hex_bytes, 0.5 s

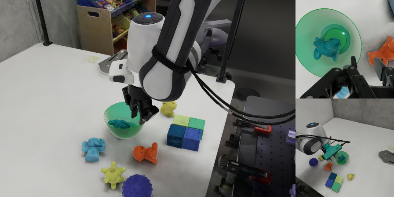R -30 513 598, -8 98 16, 69 17 -70, 35. Camera 640, 0 59 81, 100 0 0

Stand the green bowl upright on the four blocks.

8827F28818717A184696B
